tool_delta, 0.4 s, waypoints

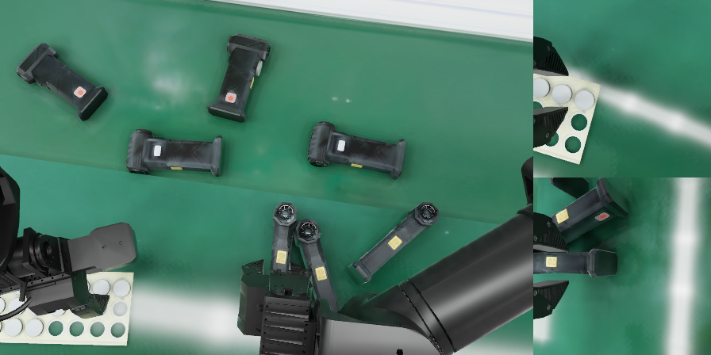R 14 732 69, 3 94 34, -100 0 9, 36. L -255 778 55, 1 100 1, 23 1 -97, 37. Camera 810, 0 96 27, 100 0 0

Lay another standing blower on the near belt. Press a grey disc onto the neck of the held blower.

R509498528501500500499 L497503518499499500501
